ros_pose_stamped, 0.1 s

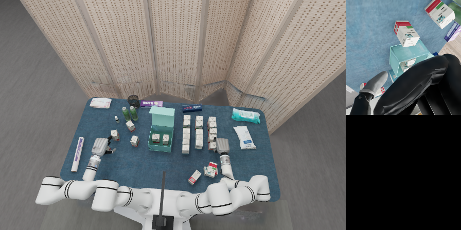R 398 -302 104, 23 48 -85, 95 5 29, 37, tips -20 97 123, -32 132 134, -30 88 80, -45 93 66, -61 88 57. L 314 353 212, 40 -59 -70, 90 11 42, 50, tips -4 85 133, 11 131 144, 18 90 83, 33 90 74, 51 91 69. Camera -86 -44 1317, 50 4 -86, 7 -100 0
right_pose: {position: {x: 0.3981, y: -0.3015, z: 0.1037}, orientation: {x: -0.634, y: -0.722, z: -0.266, w: 0.072}}
right_gripper: {position: 0.0370}
right_thumb: {thumb_x: -0.0205, thumb_y: 0.0966, thumb_z: 0.1233}
right_index: {index_x: -0.0316, index_y: 0.1320, index_z: 0.1345}
right_middle: {middle_x: -0.0297, middle_y: 0.0876, middle_z: 0.0795}
right_ring: {ring_x: -0.0455, ring_y: 0.0927, ring_z: 0.0661}
right_little: {little_x: -0.0606, little_y: 0.0878, little_z: 0.0572}
left_pose: {position: {x: 0.3142, y: 0.3532, z: 0.2124}, orientation: {x: 0.664, y: 0.641, z: -0.064, w: 0.379}}
left_gripper: {position: 0.0502}
left_thumb: {thumb_x: -0.0045, thumb_y: 0.0848, thumb_z: 0.1328}
left_index: {index_x: 0.0113, index_y: 0.1315, index_z: 0.1441}
left_middle: {middle_x: 0.0181, middle_y: 0.0901, middle_z: 0.0833}
left_ring: {ring_x: 0.0330, ring_y: 0.0898, ring_z: 0.0737}
left_little: {little_x: 0.0512, little_y: 0.0909, little_z: 0.0692}

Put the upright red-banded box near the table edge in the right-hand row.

right_pose: {position: {x: 0.3980, y: -0.3027, z: 0.1005}, orientation: {x: -0.639, y: -0.718, z: -0.267, w: 0.073}}
right_gripper: {position: 0.0201}
right_thumb: {thumb_x: -0.0207, thumb_y: 0.0960, thumb_z: 0.1239}
right_index: {index_x: -0.0316, index_y: 0.1321, index_z: 0.1345}
left_pose: {position: {x: 0.3141, y: 0.3530, z: 0.2124}, orientation: {x: 0.665, y: 0.641, z: -0.064, w: 0.379}}
left_gripper: {position: 0.0567}
left_index: {index_x: 0.0113, index_y: 0.1311, index_z: 0.1440}
